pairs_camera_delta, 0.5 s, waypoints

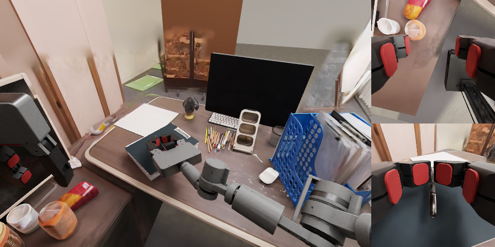R -141 76 913, -46 -30 84, 88 -29 38, 2. L -433 172 543, -1 79 62, 100 2 -2, 106. Base. Camera 738, -1 -80 -60

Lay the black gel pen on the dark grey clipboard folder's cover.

R: position x=-11 y=+16 z=+16 rotation rx=+0.5 ry=-0.9 rz=-0.7 grip=-2 | L: position x=+0 y=+0 z=+0 rotation rx=+0.0 ry=+0.0 rz=+0.0 | base forward=+0 left=+0 turn_left=+0.0
